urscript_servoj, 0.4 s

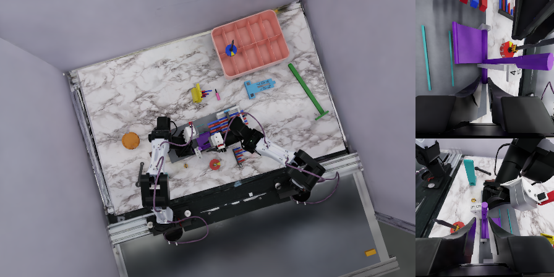R joints 36 101 50 24 -57 -27, 261 44 118, -9 96 -25, 99 10 4, 28. L joints -16 117 74 -55 52 61, 269 114 34, -31 -73 -61, -85 -7 52, 12. Camera 228 49 1462, 5 -1 -100, -29 -96 0
servoj([0.6230, 1.7617, 0.8682, 0.4104, -0.9899, -0.4632]) # right
rq_move(176) # right
servoj([-0.2790, 2.0429, 1.2870, -0.9686, 0.9149, 1.0632]) # left
rq_move(220) # left

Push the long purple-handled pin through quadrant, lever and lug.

rq_move(175) # right
servoj([-0.2793, 2.0408, 1.2846, -0.9549, 0.9331, 1.0492]) # left
rq_move(239) # left
